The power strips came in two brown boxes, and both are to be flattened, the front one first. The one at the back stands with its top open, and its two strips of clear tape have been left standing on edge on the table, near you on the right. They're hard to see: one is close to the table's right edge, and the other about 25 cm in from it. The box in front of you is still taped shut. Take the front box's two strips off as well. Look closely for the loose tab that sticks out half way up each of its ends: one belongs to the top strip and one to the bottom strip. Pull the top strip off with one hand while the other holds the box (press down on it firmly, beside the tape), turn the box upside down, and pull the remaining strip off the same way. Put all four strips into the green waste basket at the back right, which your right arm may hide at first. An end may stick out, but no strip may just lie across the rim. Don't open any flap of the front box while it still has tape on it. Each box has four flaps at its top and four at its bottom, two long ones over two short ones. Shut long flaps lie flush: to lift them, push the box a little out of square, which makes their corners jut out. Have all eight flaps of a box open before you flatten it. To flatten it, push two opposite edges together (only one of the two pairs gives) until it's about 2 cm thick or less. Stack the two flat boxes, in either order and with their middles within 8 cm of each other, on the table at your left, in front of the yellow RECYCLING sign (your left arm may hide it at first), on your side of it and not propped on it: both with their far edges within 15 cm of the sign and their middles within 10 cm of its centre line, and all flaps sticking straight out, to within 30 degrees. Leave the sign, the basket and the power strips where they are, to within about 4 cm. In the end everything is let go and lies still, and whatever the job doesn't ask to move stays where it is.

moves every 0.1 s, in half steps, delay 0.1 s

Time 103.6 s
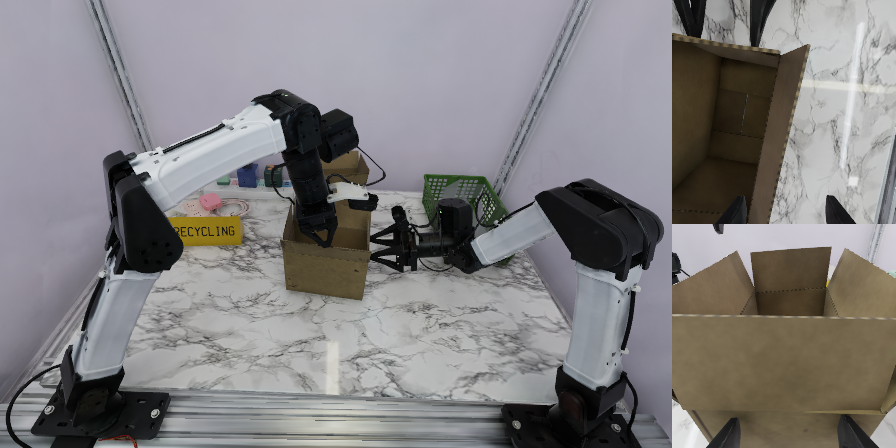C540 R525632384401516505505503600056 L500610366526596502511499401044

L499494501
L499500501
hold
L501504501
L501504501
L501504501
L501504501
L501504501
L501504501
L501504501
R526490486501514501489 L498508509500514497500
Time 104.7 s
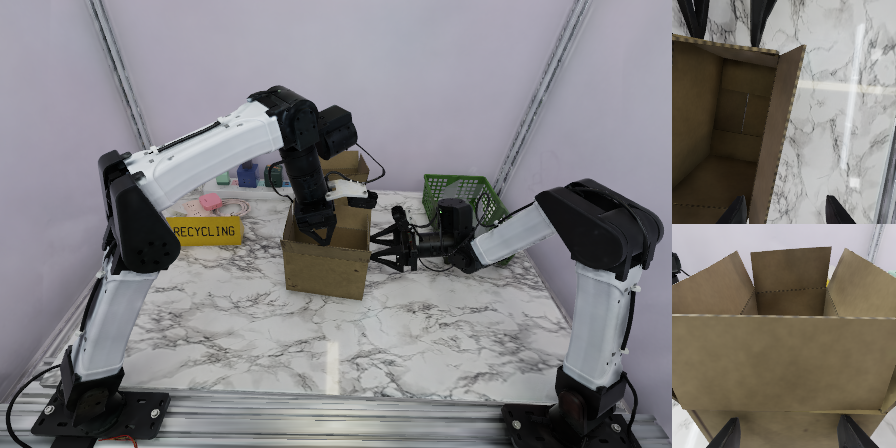C540 R525632384401516505505503600056 L500608366527596503511500401044

R551482473503528503489 L495514517500526494500
R554474475504532504493 L495514517500528494500
R549434484516542509489 L497522519497528495500
R541408490523550513489 L498530514494528498500
R534426495520542510493 L503530505493522499500
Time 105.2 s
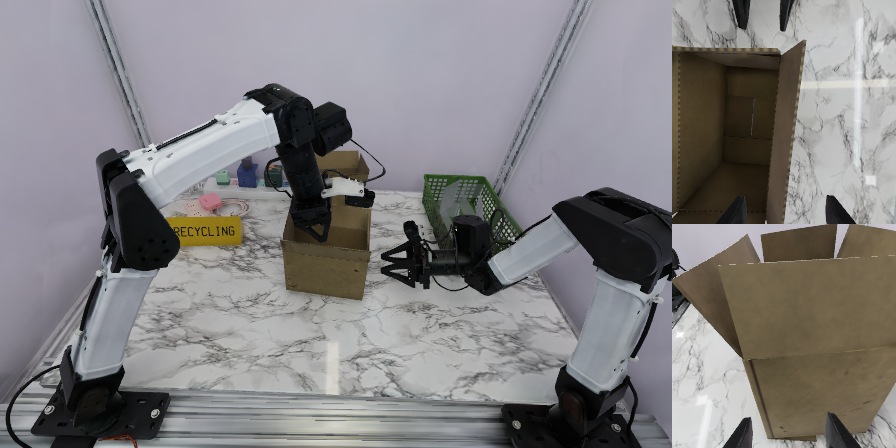C540 R533634373403519517519507598035 L499608369530596502497503400044

R525422487518546510488 L516552503492518506500
R516422482518550510488 L526574501492514515500
R516438479513544509492 L526576501492510515500
R517428475513548512488 L531586501494506516490
R519428482512554511488 L535584496498504517490
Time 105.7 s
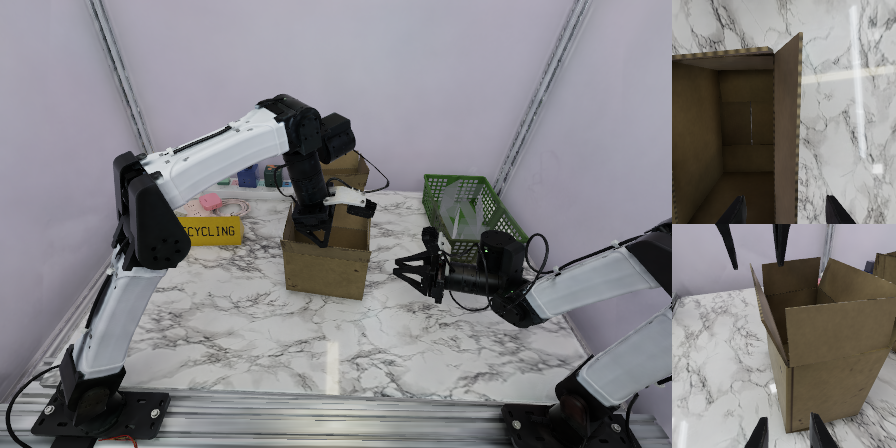C540 R536624364408514536536500593019 L501615369525597498490500401041

R519444482506550508493 L533574499500502516492
R523446480506550508488 L526572507498500514476
R528458495502554507489 L517558517497498513476
R529474491497552503500 L511540523499496507485
R528476495497548503500 L510528522500496506500
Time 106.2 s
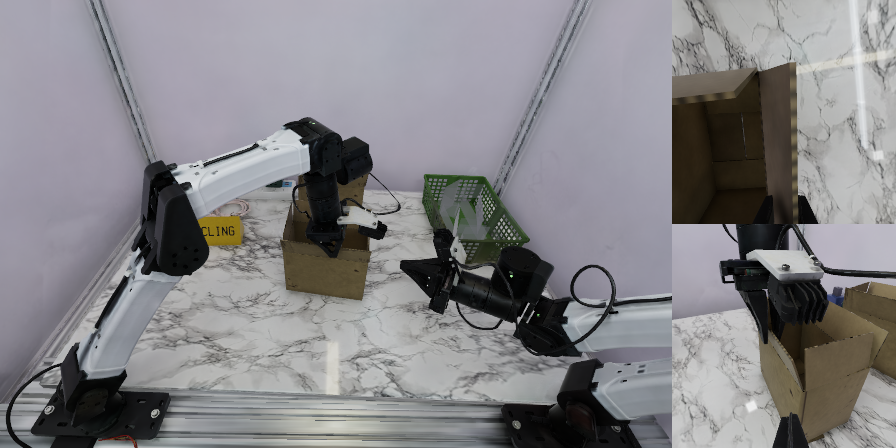C540 R535614355414507551551497586000 L506623369520598498486500401012

R531484514499540501500 L501528511496496507500
R530496524497532500500 L499528510496496507500
R526502528497526500500 L498536506495496509512
R518496522499518501500 L496540504495496509512
R515490516500514506500 L497548503495496509508
